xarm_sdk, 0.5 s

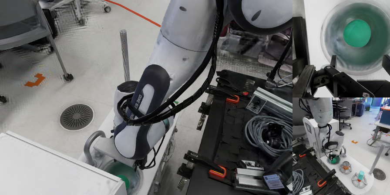R 554 141 51, -1 22 -97, 100 -2 -2, 79. Camera 345 430 813, 27 -60 -75, -91 -41 0
arm.set_servo_cartesian([554.2, 141.4, 50.6, -178.8, -12.9, 88.4])
arm.set_gripper_position(771)

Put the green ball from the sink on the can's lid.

arm.set_servo_cartesian([560.3, 167.3, 39.5, -180.0, -12.3, 88.2])
arm.set_gripper_position(775)
